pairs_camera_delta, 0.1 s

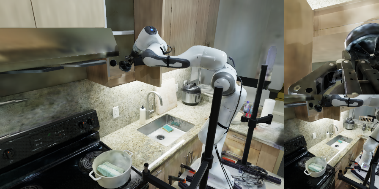R -80 -217 1235, -36 38 85, -88 15 -45, 8. Camera 977, 0 -93 -36

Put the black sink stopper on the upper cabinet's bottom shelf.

position x=-58 y=-16 z=+46 rotation rx=+0.2 ry=-0.4 rz=-1.8 grip=-8
